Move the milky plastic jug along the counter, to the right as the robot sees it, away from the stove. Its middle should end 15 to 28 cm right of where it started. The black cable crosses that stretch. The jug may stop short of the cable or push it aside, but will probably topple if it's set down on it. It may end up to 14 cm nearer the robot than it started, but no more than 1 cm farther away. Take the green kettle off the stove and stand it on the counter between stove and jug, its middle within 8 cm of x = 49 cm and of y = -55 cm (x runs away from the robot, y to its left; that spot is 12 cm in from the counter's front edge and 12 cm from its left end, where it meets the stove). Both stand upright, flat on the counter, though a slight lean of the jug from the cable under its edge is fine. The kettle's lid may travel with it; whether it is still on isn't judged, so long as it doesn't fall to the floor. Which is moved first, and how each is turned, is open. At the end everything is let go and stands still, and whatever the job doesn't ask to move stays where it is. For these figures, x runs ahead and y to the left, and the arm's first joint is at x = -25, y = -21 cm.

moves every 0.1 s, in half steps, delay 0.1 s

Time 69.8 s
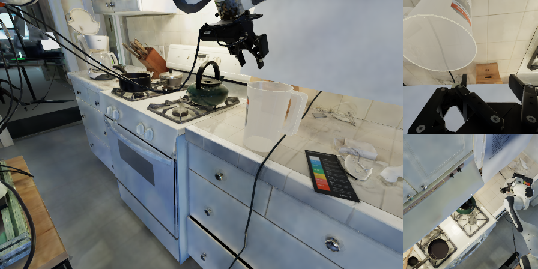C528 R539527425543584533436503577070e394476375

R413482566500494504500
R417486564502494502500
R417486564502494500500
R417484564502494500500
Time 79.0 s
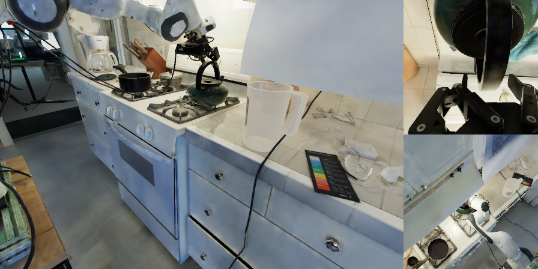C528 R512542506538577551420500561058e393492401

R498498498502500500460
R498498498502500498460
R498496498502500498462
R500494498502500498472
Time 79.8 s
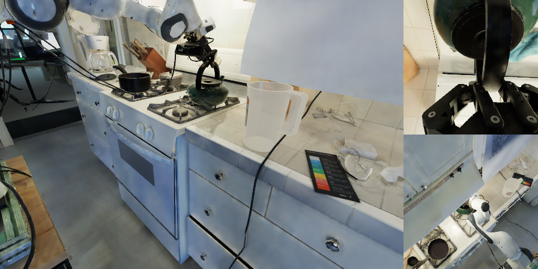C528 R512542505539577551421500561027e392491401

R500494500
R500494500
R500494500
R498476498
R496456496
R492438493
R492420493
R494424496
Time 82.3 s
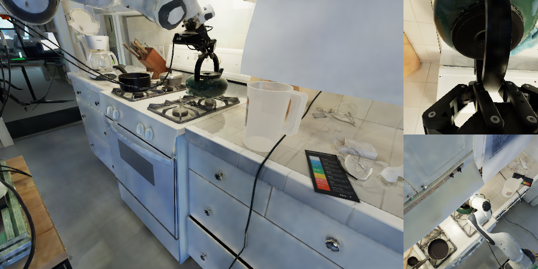C528 R510532504538578550421500561027e391488399

R504498502
R504496502
R504496502
hold
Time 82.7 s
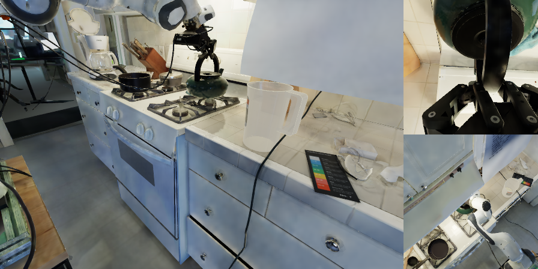C528 R510532504538577550421500561027e391488399

hold
hold
hold
hold
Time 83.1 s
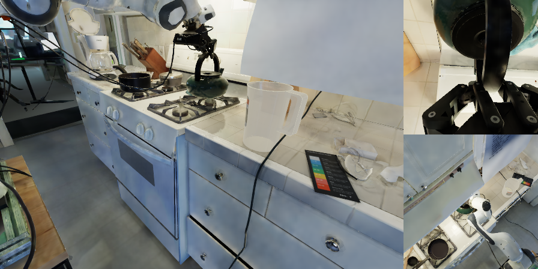C528 R511532504539577550421500561027e391488399

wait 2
R497500482
R495500465502504500490
R491500437502506500490
R483500412500508500490
R472498394500508502490
R461496383500506504490
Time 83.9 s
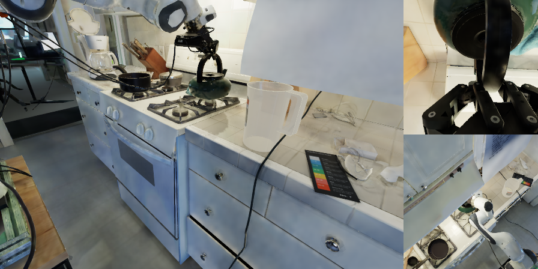C528 R514533497543576549424501565027e390484396

R454496388500504504490
R452498386500504504490
R452500386500504504490
R454502386500504504490
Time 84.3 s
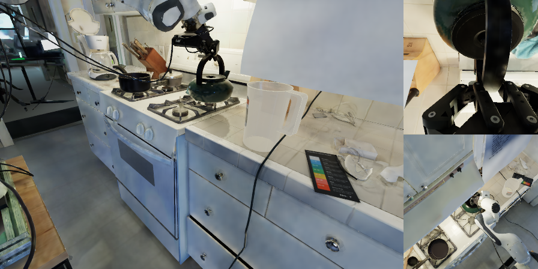C528 R513532483544576547427500568027e386475390

R463502385500504502490
R469500385500504502490
R472500388500504500490
R484500390500504500490
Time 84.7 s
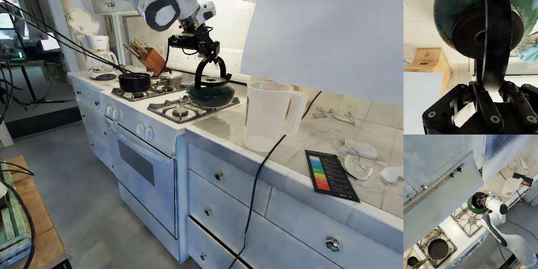C528 R514532468546577545430500571027e382469384

R492500395500504500490
R500500400500506500490
R513502407
R523504413500504500490
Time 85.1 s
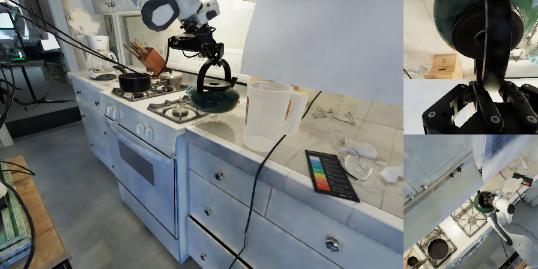C528 R518533453548577542434500575027e382467379

R526506424500504500490
R525518434
R522528448
R521534461
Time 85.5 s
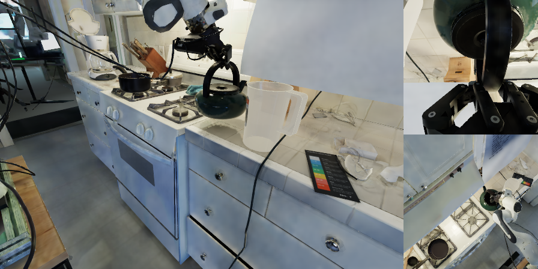C528 R524534441550577540437501577027e383467377

R514528477
R509526489504494500490
R506522498504494500490
R502520502504494500490
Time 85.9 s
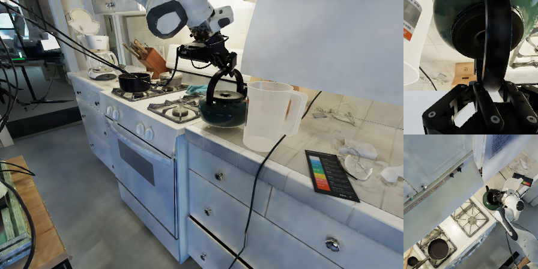C528 R526540437549578540437501577027e386468376

R502518504504496498490
R502516502504496498490
R500508504504496498490
R498508504
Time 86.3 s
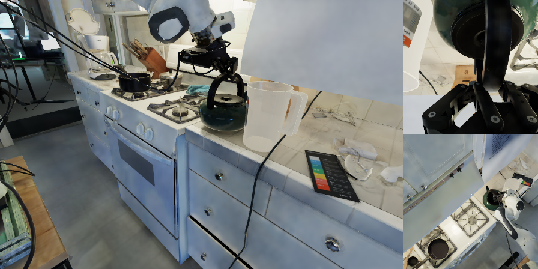C528 R527543436549578540436500577027e387470376

R498508504502496498490
R498510506502496498490
R498508506502496498490
R496504506504496496490
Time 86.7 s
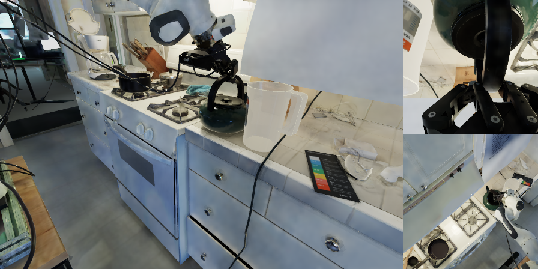C528 R528544436548578539436500577027e388470376

R496500506504496496490
R494500506504496498490
R494500504
R494498504
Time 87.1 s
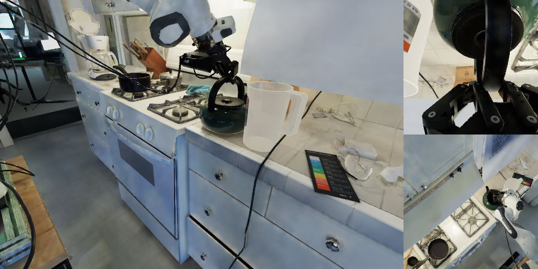C528 R528545436549577540436500577027e388470376

R494498504
R494500502
R494500500
R494500500
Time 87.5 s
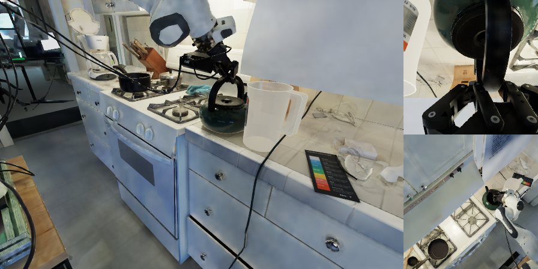C528 R528544437549577542435500576027e388470376

R494500498
R494500498
R494500498
R494498498
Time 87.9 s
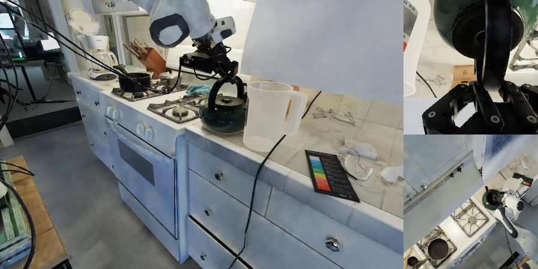C528 R528545437549577542435500576027e388470376

R494498498
R494498498
R494496500500500500540
R496496500500500500540
R492490495500500500540
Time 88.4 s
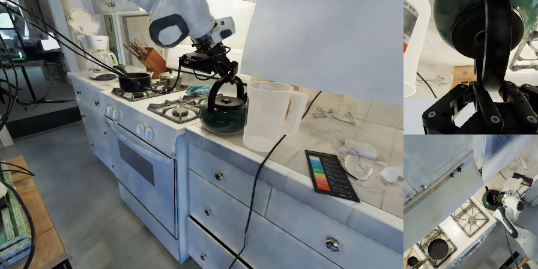C528 R528543437550576542436500576035e387470375

R483500491498498504535
R471506480498498506526
R462508471495498508516
R449494458495498510507
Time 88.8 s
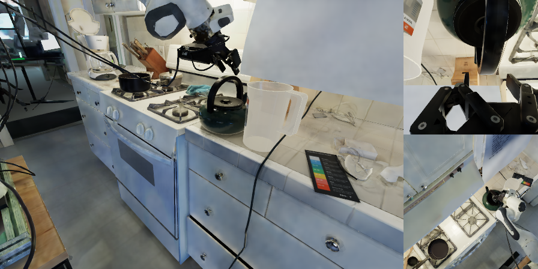C528 R526536436552574543436501577071e383466374

R438480449495498510500
R432476447495498510500
R432478445495496510500
R439494453495496512500
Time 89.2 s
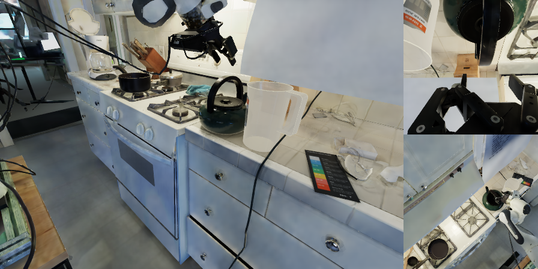C528 R520525430553573543436501577070e376461370

R449506460495496512500
R464526473495498512500
R477538482495498512500
R487546489495498512500
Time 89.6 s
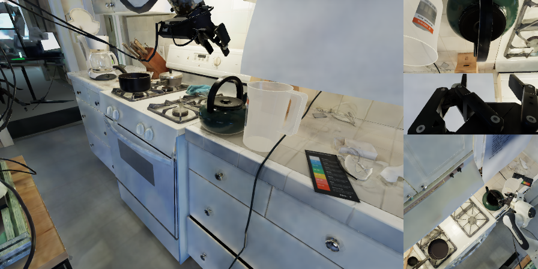C528 R515520426553573543436501576070e370457367

R493548491495498512500
R497546492495498510500
R496544494495498510500
R500538494495498508500
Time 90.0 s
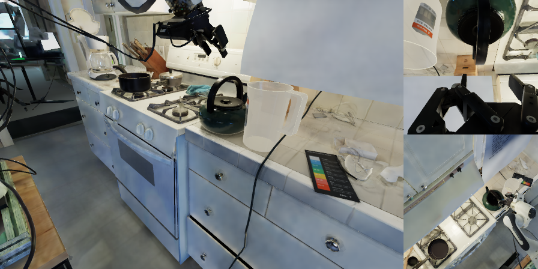C528 R513523425551575543435500576070e369457367

R506526498496498506500
R508516501
R510506503
R510498507
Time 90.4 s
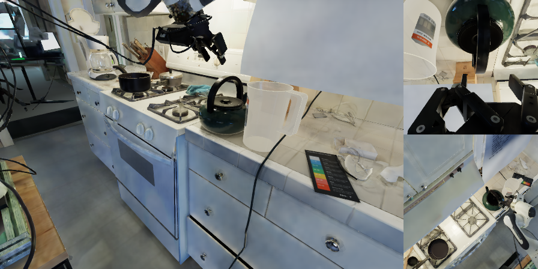C528 R513527424548577542435499576070e370457367

R510494507
R506494504
R504496502
hold
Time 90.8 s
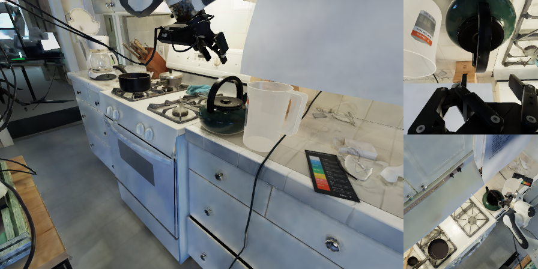C528 R514526425548577542434500575070e371458368

hold
hold
hold
hold
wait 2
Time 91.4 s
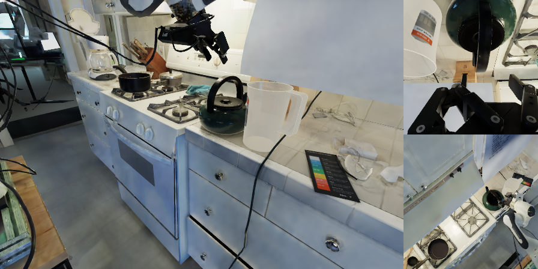C528 R514526425548577542434500576070e371458368

hold
hold
hold
hold
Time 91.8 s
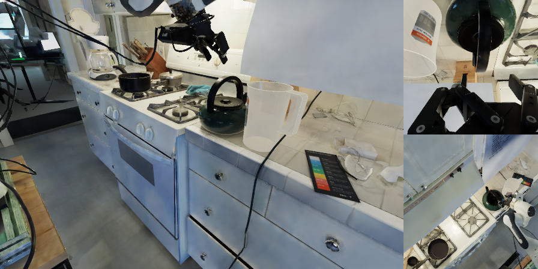C528 R514526425548577542435500576070e371458368

hold
hold
hold
hold
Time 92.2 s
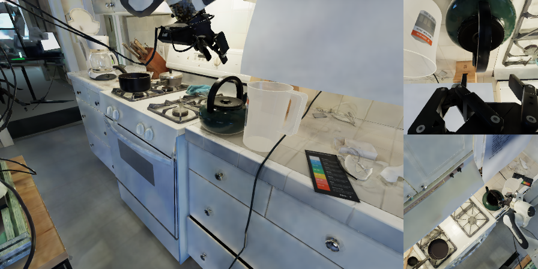C528 R514526425548577542435500576070e371458368

done
